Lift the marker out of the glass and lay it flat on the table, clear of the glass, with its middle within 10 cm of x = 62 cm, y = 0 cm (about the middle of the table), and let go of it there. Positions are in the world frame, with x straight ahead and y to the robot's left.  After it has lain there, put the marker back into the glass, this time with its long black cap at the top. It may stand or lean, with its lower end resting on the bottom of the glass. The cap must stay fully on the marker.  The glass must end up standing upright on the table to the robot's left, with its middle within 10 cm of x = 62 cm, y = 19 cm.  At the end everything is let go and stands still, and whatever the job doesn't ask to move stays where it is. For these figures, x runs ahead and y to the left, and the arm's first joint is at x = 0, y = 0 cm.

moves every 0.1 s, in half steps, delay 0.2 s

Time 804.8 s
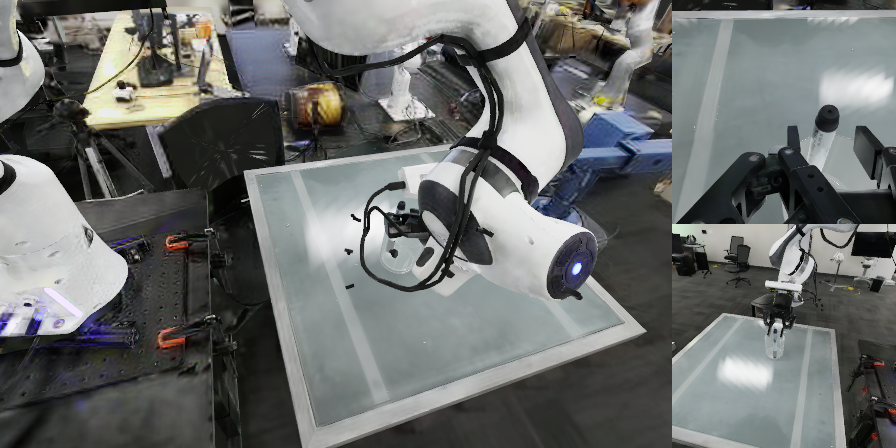C545 R539611367476558578596500529046e466494327

R500498500500500500460
R500500500500500500465
R500500500500500500474
R500500500500500500484
R503476495500500500485
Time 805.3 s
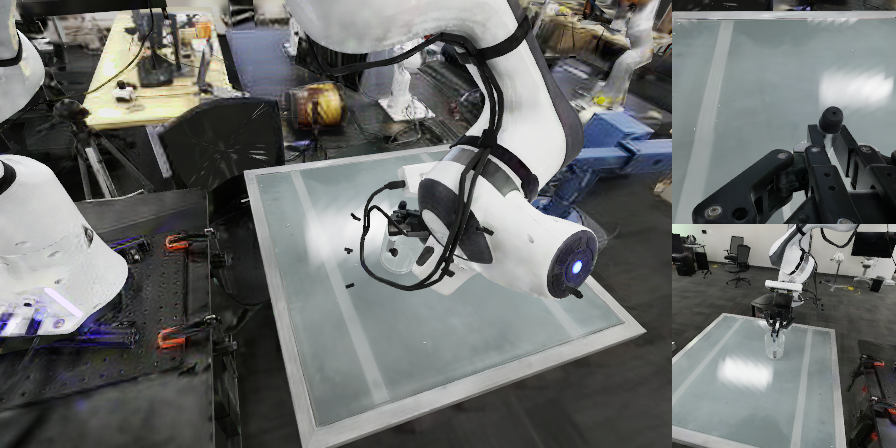C545 R539610367476558578596500529015e465493327

R507452492500500500485
R509406489496500500485
R508366486493500501490
R506346497482500499490
R503344506470498497490
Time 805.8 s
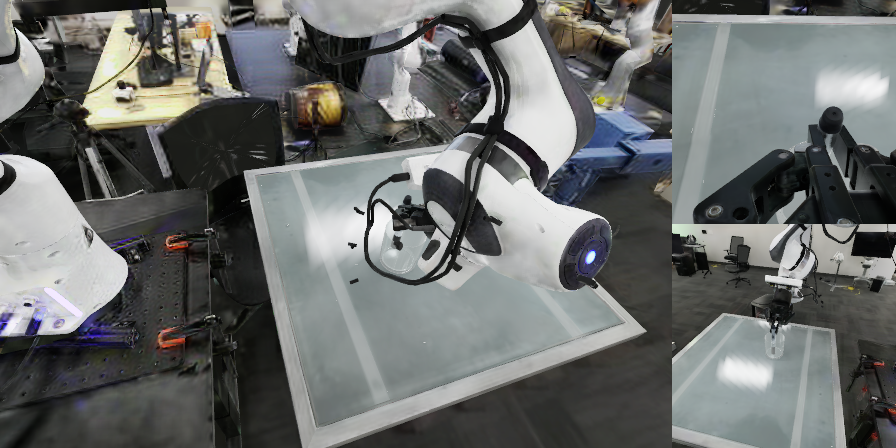C545 R542602366478558578596497529015e461489328

R503376524455498496490
R506410540445500492490
R514460542436502488490
R521496541434504487490
R525534534433504486490
